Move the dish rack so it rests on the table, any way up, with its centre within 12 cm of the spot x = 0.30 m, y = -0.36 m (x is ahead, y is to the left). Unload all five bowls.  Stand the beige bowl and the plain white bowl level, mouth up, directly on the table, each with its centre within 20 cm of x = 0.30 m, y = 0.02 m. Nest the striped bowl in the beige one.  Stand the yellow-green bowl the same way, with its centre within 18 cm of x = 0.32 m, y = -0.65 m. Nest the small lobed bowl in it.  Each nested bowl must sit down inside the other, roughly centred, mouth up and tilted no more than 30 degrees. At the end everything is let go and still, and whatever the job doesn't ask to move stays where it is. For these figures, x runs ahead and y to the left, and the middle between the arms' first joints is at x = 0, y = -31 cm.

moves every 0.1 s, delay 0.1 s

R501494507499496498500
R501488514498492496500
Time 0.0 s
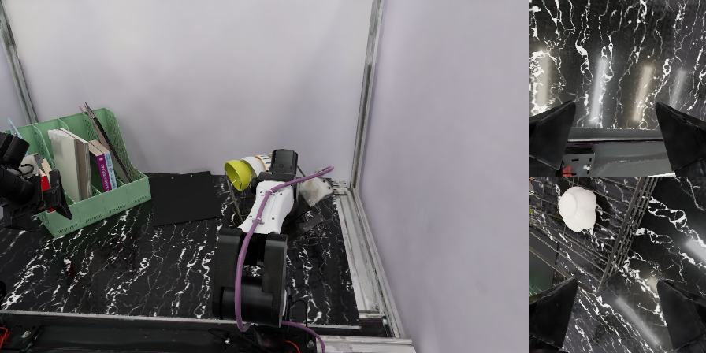C529 R511643450522571567551550430092 L371638448517579558594469515092

R503477527497486493500
R505467538497481490500
R507463545499479489492
R507467544499477488492
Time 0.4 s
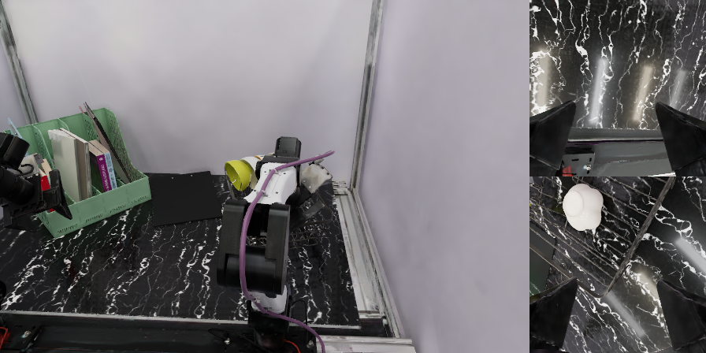C529 R512640458517575564561543433091 L371638448517580558594469515092

R505474531500482490494
R506478532500481490491
R508480534500481490491
R508482531500483492494
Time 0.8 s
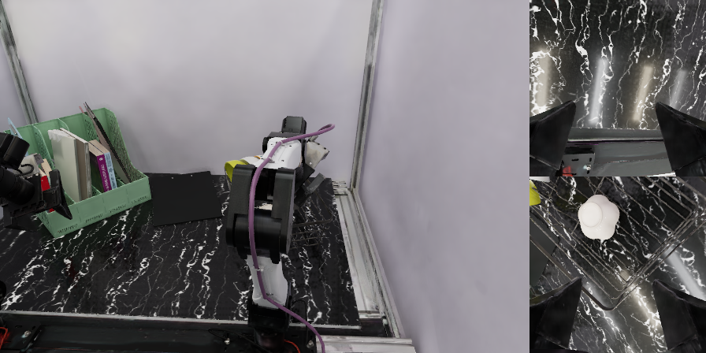C529 R514634469512576564576535444079 L371638448517580558594469515092

R510484535501482491491
R510486536501481491491
R509485534501483492493
R511488538502482492491
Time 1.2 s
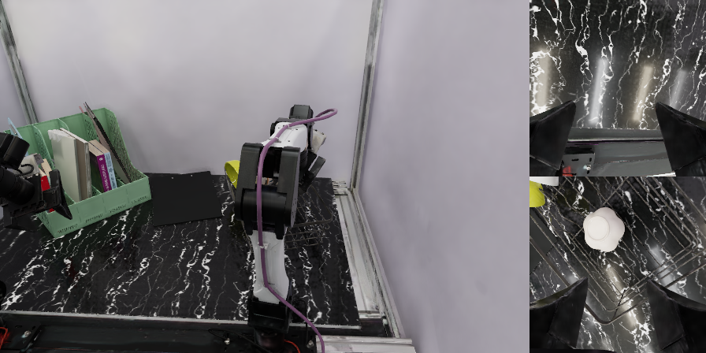C529 R518632480507577564586528457068 L371638448517580558594469515092

R511491538502481491491
R511491535502483492494
R512494538503482492491
R513497538503481492491
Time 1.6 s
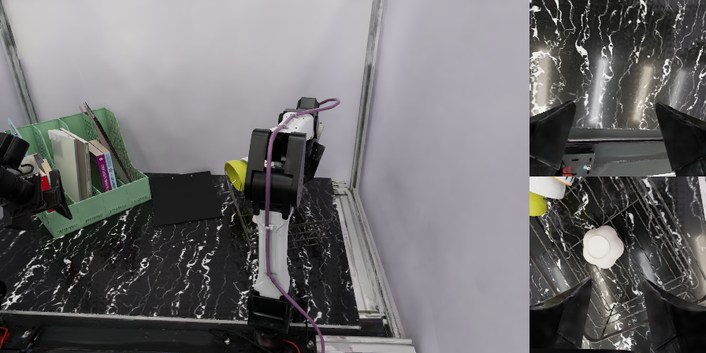C529 R522633491502577563593522470058 L371638448517580558594469515092

R513496535503482492493
R514499537503482492491
R514502537503481492492
R513501535504482493494
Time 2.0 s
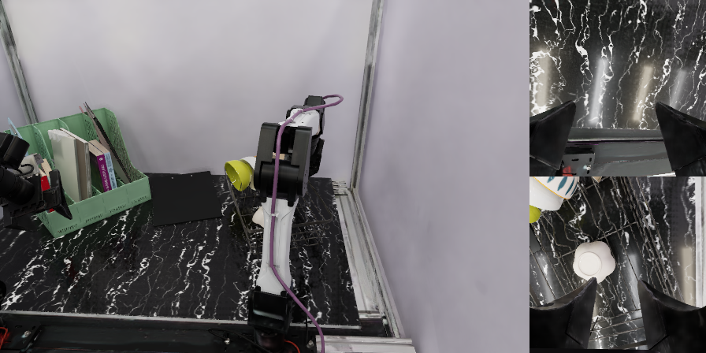C529 R526635502497578563598515485046 L371638448517580558594469515092

R515506536504481493495
R514508533504482493495
R513506533505482493500
R509502523505486495500
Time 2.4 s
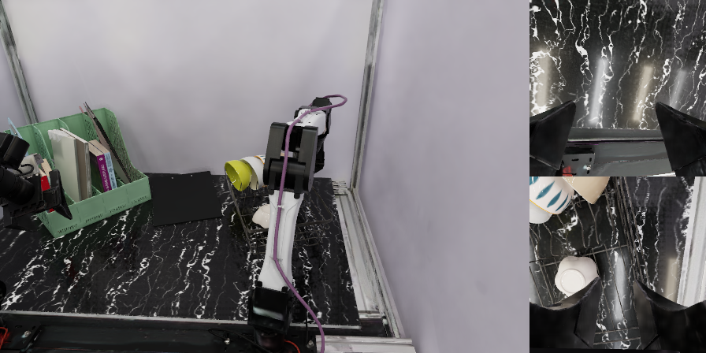C529 R532641514492577563600508503039 L371638448517580558594469515092

R507500519505488496500
R507498516505489496500
R507497518505490496500
R507499517505491497500
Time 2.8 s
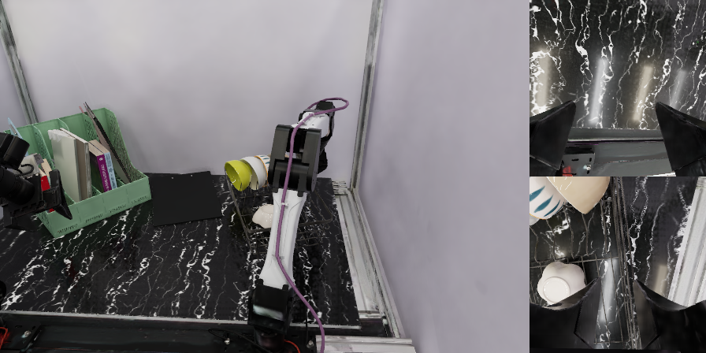C529 R534644518489577563599505512039 L371638448517580558594469515092

R506499514504492498500
R505498512504493499500
R505495512504494499500
R504495511504495499500
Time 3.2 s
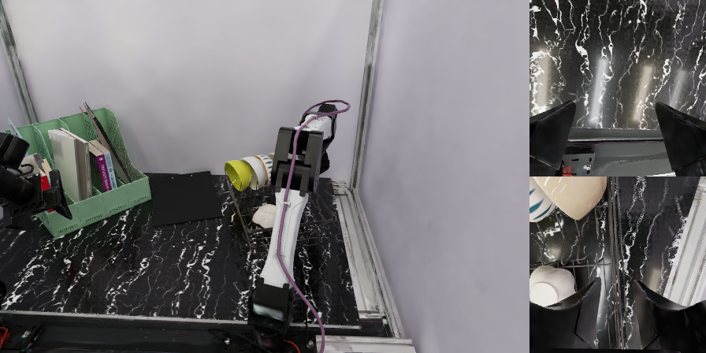C529 R536647521487577563598502518039 L371638448517580558594469515092

R504495511504495499500
R503495509503495499500
R503494507503496499500
R502492505503497500500
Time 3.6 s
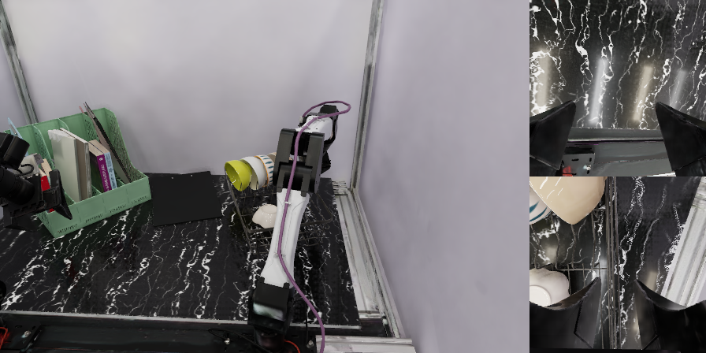C529 R537648523486576563598501522039 L371638448517580558594469515092

R501492503503498500500
R501491503503498501500
R501491503503499501500
R501492503
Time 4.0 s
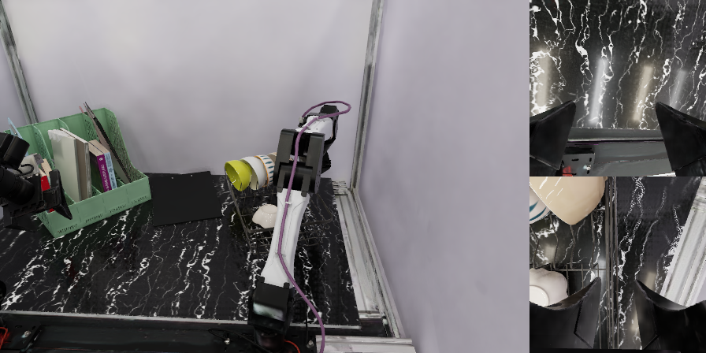C529 R537648523485576563597500523039 L371638448517580558594469515092

R501493503
R500495502
R500496502
hold
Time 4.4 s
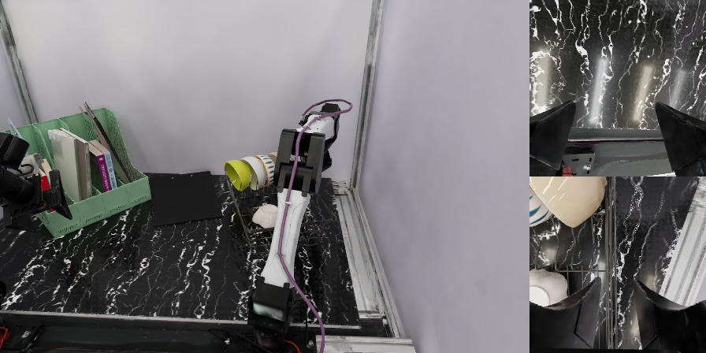C529 R537646524484575565597501523039 L371638448517580558594469515092

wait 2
R499506502
R497512504
R496520507
R494526509
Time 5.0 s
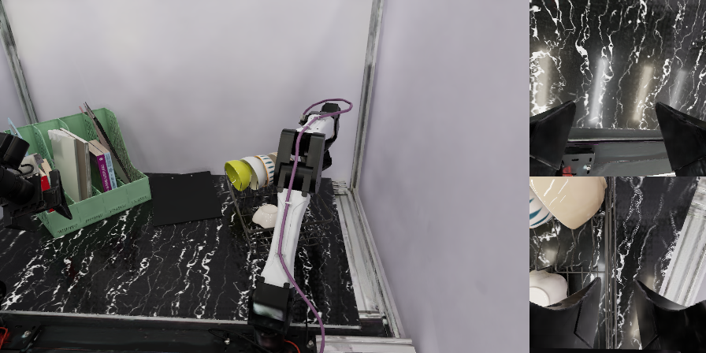C529 R538646525484574566597500523039 L371638448517580558594469515092

R494529507
R495530507497502500500
R494529506497502500500
R493527506497502500500
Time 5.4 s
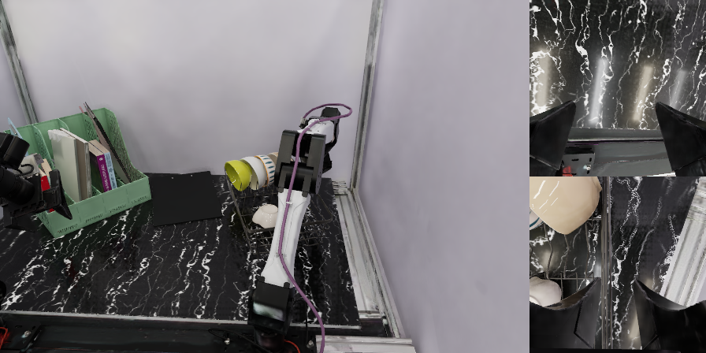C529 R538650527484573566597500523039 L371638448517580558594469515092

R493525505497502500500
R494523504497502500490
R495522502497502500490
R495521502497502500487
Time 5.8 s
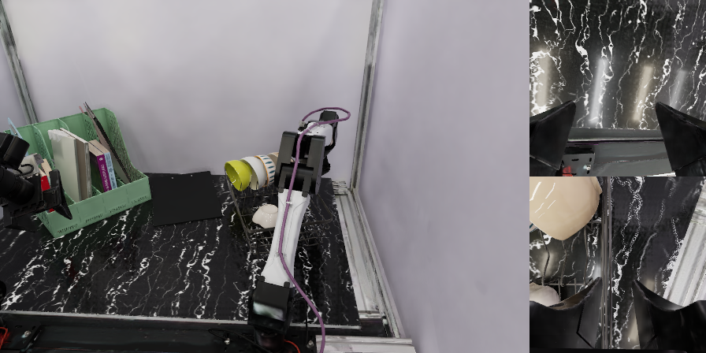C529 R537653529484573566597500524029 L371638448517580558594469515092

R495520502497502500493
R495520501497502500495
R494519500497502500500
R494517499497502500476
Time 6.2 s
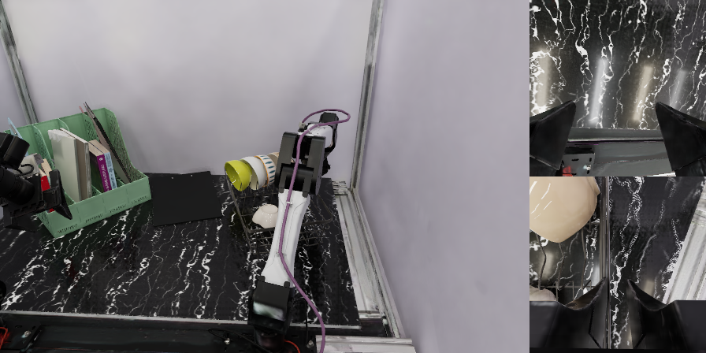C529 R538654529484573567597499524023 L371638448517580558594469515092

R494516499497502500477
R497515499497503499486
R500515498497504499500
R501515498497504499500
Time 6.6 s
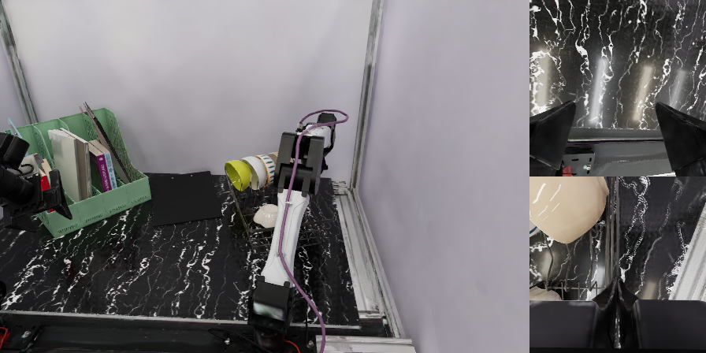C529 R536655530482573566597500525002 L371638448517580558594469515092

R501515498497504499500
R501513498497503499498
R501512498497503499498
R501512498497504499498
R501511498497504499498
R501512498497503499498
R501512498497504499498
R501512498497504500498
R501512498497503499498
R501511498497503499498
R501511498497503499498
R502508495497503499498
R503506492497504500498
R505501486497504500498
R507497479497504500498
R508496468496503500498
R510496457495503500498
